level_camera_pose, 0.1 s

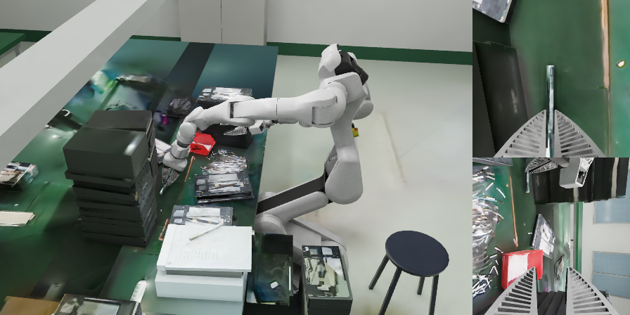R -53 1111 1874, -92 34 20, -33 -94 7, 43. L -318 1271 1657, -38 92 6, 91 38 -17, 8. Camera 1294, 0 56 83, 100 0 0
R487778719408534520467406507043 L420818664462592506591538483008

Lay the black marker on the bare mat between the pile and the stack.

R487778719408534520467406507044 L421819665462592506591538482020
